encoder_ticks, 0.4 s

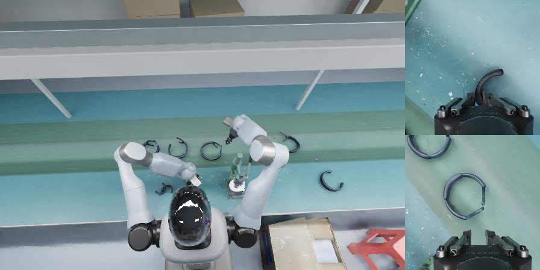R joints -99 -73 37 86 108 -26 -37, 567 -235 241, 18 13 -98, 78 -62 6, 25. L joints 127 77 -74 -113 -34 26 30, 356 0 47, 11 -12 -99, -60 78 -16, 15. Camera -99 -34 1360, 55 -2 -84, -4 -100 0
923,1212,2468,3025,3279,1757,1625,25,3498,2919,1210,763,1664,2339,2394,15

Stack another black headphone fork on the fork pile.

923,1212,2468,3025,3279,1757,1625,26,3515,2912,1205,771,1683,2340,2406,26
